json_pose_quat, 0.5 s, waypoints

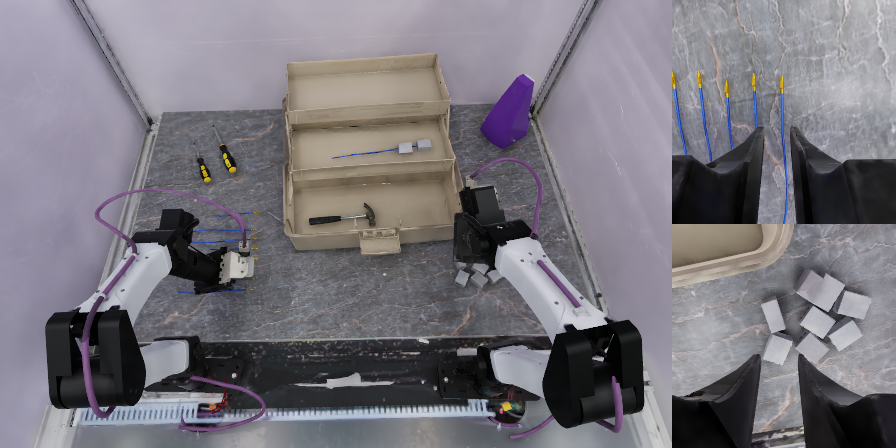R 255 -280 95, 50 -12 -86, -8 -99 9, 30. L 193 245 59, 12 -58 -81, -99 -4 -11, 18. Camera -166 -18 943, 50 3 -86, 2 -100 -2
{"right": {"position": [0.255, -0.280, 0.095], "rotation": [0.054, 0.964, -0.028, 0.259], "gripper": 0.030}, "left": {"position": [0.193, 0.245, 0.059], "rotation": [0.173, 0.675, -0.670, 0.257], "gripper": 0.018}}

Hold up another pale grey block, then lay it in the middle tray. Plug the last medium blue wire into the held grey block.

{"right": {"position": [0.265, -0.283, 0.072], "rotation": [-0.021, 0.944, 0.119, 0.308]}, "left": {"position": [0.193, 0.246, 0.059], "gripper": 0.017}}
